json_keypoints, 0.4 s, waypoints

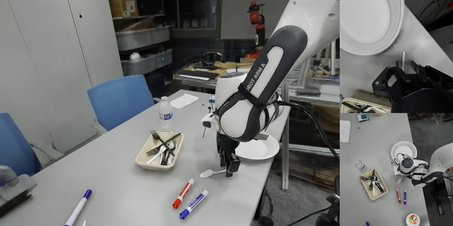R 511 -134 18, -1 -1 -100, -67 75 -1, 50. Camera 353 395 514, 53 -73 -44, -83 -56 -8
{"arm": {"points": [511.5, -132.4, 138.4, 534.0, -160.1, 18.6, 487.3, -107.9, 18.3]}}

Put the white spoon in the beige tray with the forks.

{"arm": {"points": [518.5, -135.4, 132.8, 541.3, -162.6, 12.9, 494.9, -110.1, 12.7]}}
